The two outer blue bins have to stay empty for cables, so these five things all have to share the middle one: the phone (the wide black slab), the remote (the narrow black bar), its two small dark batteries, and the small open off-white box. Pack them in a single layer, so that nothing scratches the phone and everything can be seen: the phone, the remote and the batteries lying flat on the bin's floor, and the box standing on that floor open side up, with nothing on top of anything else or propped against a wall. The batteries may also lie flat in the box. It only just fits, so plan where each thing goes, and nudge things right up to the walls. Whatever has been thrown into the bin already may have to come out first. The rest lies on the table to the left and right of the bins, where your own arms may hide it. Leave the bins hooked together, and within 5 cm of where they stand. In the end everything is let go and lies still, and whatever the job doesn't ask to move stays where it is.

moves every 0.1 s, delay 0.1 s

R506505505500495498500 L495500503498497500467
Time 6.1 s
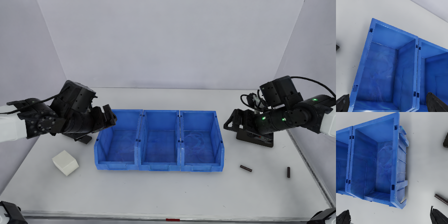C541 R556623366460578548590544503094 L446621373519570569591462514094

R512510509501490495500 L490500506496494500467
R519516515501483492500 L482499512492489500479
R522519518502477490500 L475495519490484500500
R522518520503472490500 L472489523489480499500
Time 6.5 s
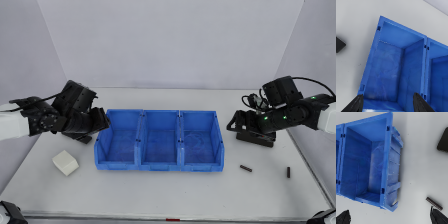C541 R561628369462581545592539507094 L442623374514574565591465521062

R520514521504469490500 L469490522488479499500
R519508524506467491500 L467496520486478499500
R518506524507467491500 L465501518485477499500
R519508523507467491500 L465508517485477500500
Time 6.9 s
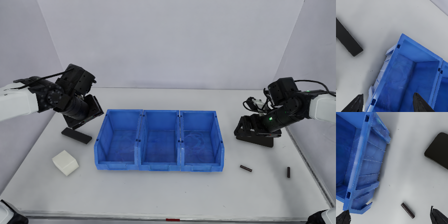C541 R571636376462586534592529527094 L433621383500581558585469543062

R520510522506467491500 L466513517485477500500
R520510522506468491500 L467520516485478500500
R520509521505469492500 L468525516486478499500
R514504515505475494500 L476519511490483499500
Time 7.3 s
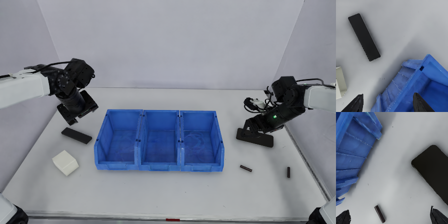C541 R578643383463590526584520551094 L423627389488589543573479564062

R512503514504477495500 L479521511491484499500
R512503513504478495500 L481522512493485499500
R514504516503479495500 L479525516493484499500
R518508517503478494500 L477531516492484499500
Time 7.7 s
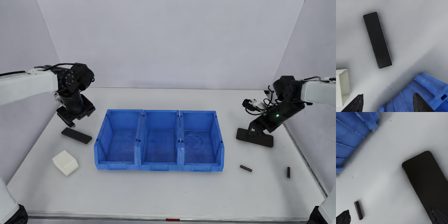C541 R583646387465591520572513568094 L416637392481593531563487577062

R520510516502478493500 L478531517493484499500
R519508514502480493500 L482525515494486499500
R520508514502480492500 L484521513495487499500
R519507513502481492500 L487516513497489499500
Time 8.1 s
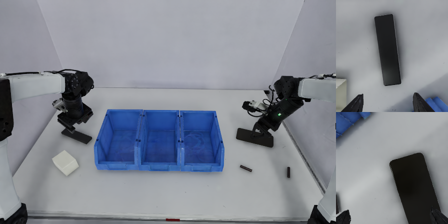C541 R589651392467593515560508580094 L409649395477596519552496585062

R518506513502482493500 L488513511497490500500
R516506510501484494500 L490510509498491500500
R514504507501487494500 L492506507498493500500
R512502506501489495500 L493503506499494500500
